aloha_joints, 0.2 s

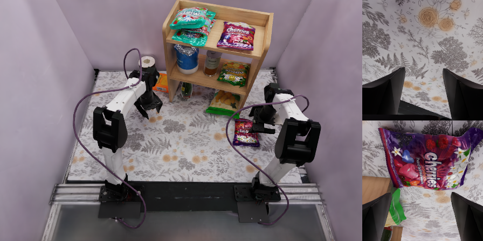R joints -9 98 72 -63 0 93, 316 -319 85, 3 -1 -100, -98 21 -3, 89. L joints -19 114 103 -74 -8 -57, 360 178 120, 12 11 -99, 61 -79 -1, 58. Camera -177 21 951, 51 1 -86, 0 -100 -2
[-0.332, 1.992, 1.791, -1.289, -0.147, -0.989, 0.64, -0.157, 1.710, 1.265, -1.094, 0.002, 1.624, 0.99]

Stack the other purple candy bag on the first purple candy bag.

[-0.332, 1.992, 1.791, -1.289, -0.147, -0.989, 0.64, -0.163, 1.733, 1.249, -1.108, -0.008, 1.635, 1.00]
